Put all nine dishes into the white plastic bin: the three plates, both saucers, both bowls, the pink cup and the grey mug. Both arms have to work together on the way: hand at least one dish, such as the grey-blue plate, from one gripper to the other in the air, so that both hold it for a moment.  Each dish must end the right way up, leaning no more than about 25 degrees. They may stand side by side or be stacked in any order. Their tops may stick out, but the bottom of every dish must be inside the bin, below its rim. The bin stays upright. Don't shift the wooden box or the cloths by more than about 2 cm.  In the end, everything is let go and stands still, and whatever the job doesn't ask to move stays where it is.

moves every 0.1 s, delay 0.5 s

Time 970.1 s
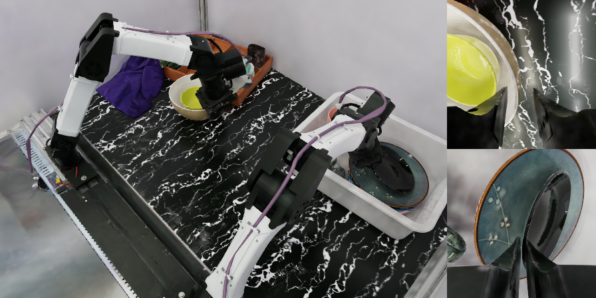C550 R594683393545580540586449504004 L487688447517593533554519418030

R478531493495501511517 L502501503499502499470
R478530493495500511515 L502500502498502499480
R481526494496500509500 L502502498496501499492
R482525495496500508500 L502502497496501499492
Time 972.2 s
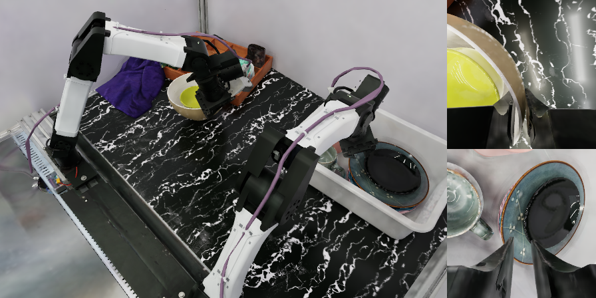C550 R583672394536582544591458504022 L487684442522592532544520413009

R459487497500498514500 L503426486510519488493
R459486497500498513500 L503423481509521487493
R461486496500498513500 L504422480509522487493
R467491496499499511500 L504429489509517487493
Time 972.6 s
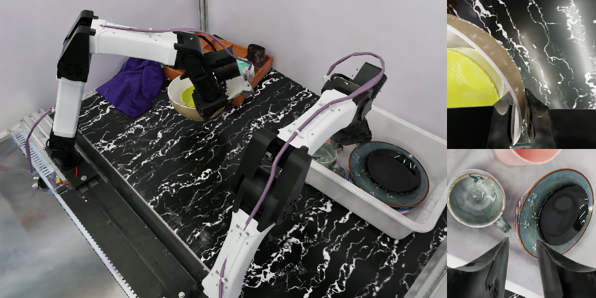C550 R575665396528584547594466505033 L486677433526593527530519406009

R470494496499499511500 L503433492509515487493
R470495496499499510500 L502431488508517486493
R470493496499499510500 L501428485508519486493
R471493497499498510500 L502427484508519485493
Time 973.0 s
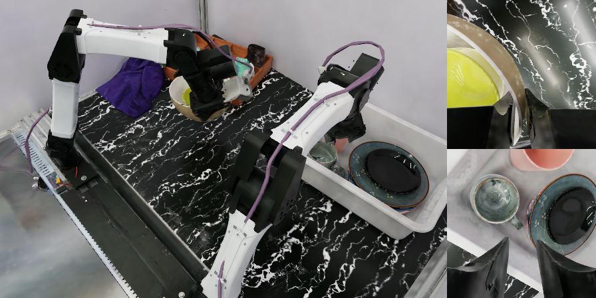C550 R569660396522584550596472506033 L486670425530593521513518403009

R474493497499498509500 L503426483507519483493
R477496496499499508500 L503429487507517483493
R479501495498499507500 L502433492507514484493
R480503495498500507500 L502436495507512484493
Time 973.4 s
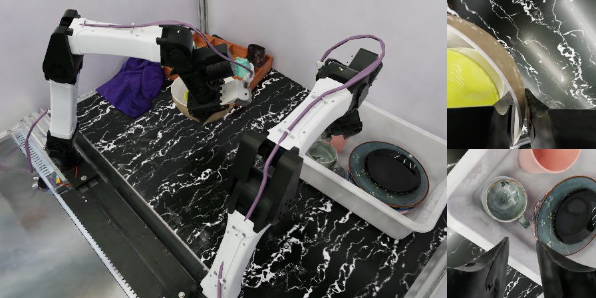C550 R565657396518584550597476506033 L485665418531593517500518402009

R480503495498499507500 L503440500506510484493
R480503495498499507500 L504442501506509484493
R480505495497499507500 L504443502506508483493
R481505495497499507500 L505442501506508483493
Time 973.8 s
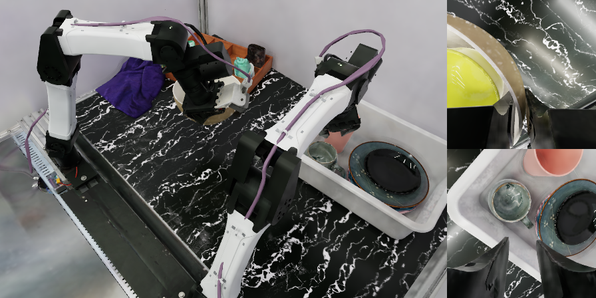C550 R563655397516584552597477507033 L485659411534593512485518403009

R481505495497499507500 L506443499506509483493
R481505495497499507500 L506441499506509482493
R481505495497499507500 L507443500506508482493
R481505495497499507500 L506447503506507482493
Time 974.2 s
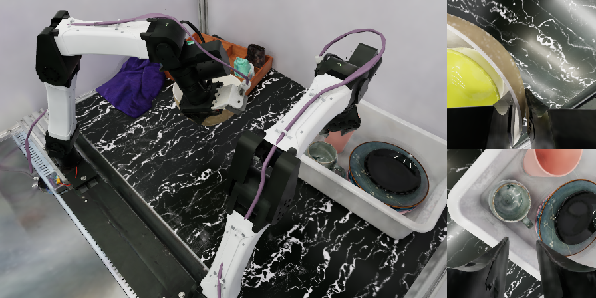C550 R563654397516584552597477506033 L484656408534594509479517404009

R483505496497499506500 L506448506505505483493
R487504497498500505500 L506449507505505483493
R492503497499500503500 L507449508505504483493
R497503497 L507449508505504482493
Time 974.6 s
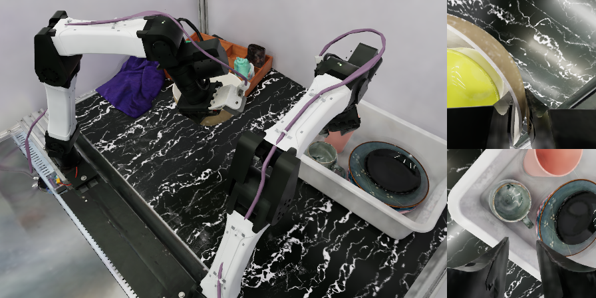C550 R563654396516584552597478507033 L483654405535593508474517405009

R498503498 L508449508505504482493
R498504497 L508449508505504482493
R499505497 L508449508505503482493
R499505498 L508449508505503482493
